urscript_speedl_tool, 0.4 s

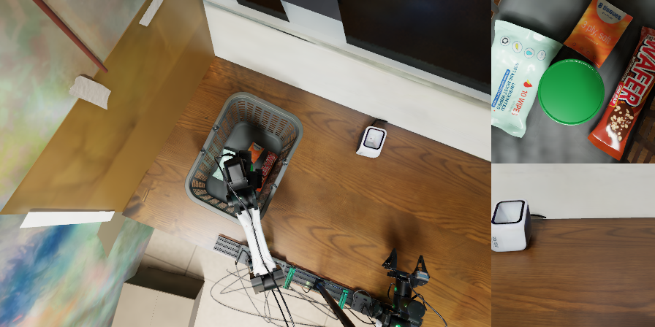R 596 1201 -175, 25 10 96, 97 3 -25, 97. L -3 1150 125, 5 90 43, 100 -4 -4, 87. Camera 1390, 0 99 14, 100 0 0

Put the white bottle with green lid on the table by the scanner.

speedl(in_tool([0.000, 0.000, 0.000, 0.00, 0.00, 0.00]), a=5) # right
rq_move(0) # right
speedl(in_tool([-0.033, -0.001, 0.069, 0.01, -0.18, 0.02]), a=5) # left
rq_move(26) # left
